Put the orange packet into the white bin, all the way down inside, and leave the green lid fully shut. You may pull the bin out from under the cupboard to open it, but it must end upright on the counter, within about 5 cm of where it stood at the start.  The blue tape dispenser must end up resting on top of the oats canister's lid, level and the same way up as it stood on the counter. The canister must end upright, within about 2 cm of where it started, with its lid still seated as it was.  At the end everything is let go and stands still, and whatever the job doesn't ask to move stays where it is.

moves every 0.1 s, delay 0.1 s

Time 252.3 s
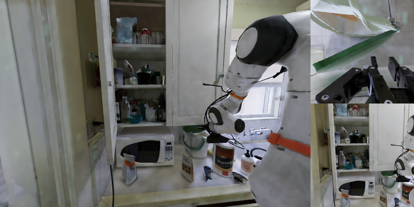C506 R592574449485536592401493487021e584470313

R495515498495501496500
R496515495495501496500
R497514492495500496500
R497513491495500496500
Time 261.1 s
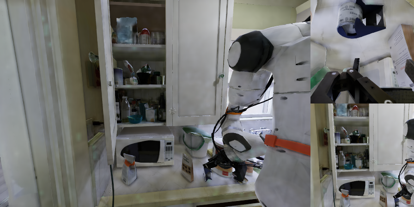C506 R584620402454570554423499436070e584472320

R511509507
R510506507
R510503507
R509501507
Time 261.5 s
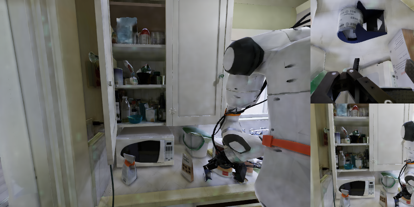C506 R584622402454571552424499435070e583473324

R509500507
R509499507
R508499506
R505500504
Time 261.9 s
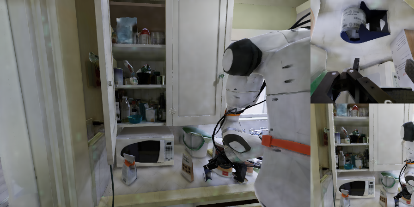C506 R585622403454571553424500435070e583474324

R502500502
hold
hold
hold
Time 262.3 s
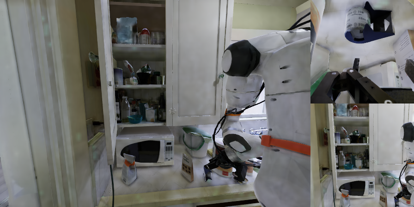C506 R587622404454571553424500435070e583474326

hold
R498512500499498499500
R498522500498497499500
R498524501498497499500
R499527503498497498500
R500526505498497498500
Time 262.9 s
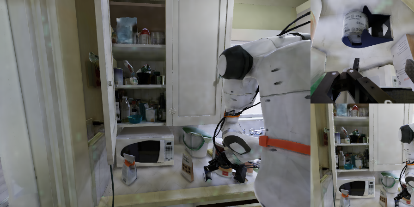C506 R586626403453572551426500432070e581476330

R500524506498498498500
R500519507
R500516506500499499500
R499513506
